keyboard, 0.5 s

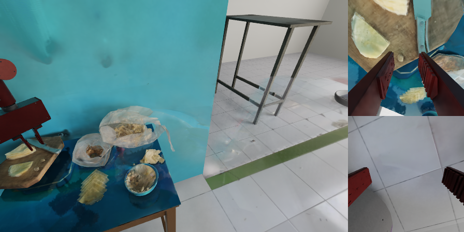R 379 994 53, -3 97 23, 100 3 1, 92. L -526 441 450, 0 100 1, 53 -1 85, 30. Base. Camera 567, 0 57 82, 100 1 0

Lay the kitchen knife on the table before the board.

L> a6 f2 w21 q4
